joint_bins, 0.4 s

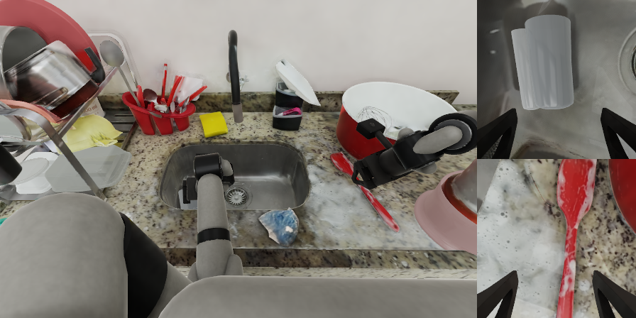R joints -50 73 -65 -117 81 40 19, 452 -245 79, 41 10 -91, 38 -92 7, 66. L joints 12 -16 1 -109 -14 81 18, 495 198 -85, 29 29 -91, 24 -95 -23, 74. Torso joints 688. Base. Camera 65 59 532, 70 3 -72, 2 -100 -2

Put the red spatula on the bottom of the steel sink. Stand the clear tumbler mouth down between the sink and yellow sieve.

119 128 115 138 134 117 128 166 131 115 133 127 120 128 127 211 128 128 128 128
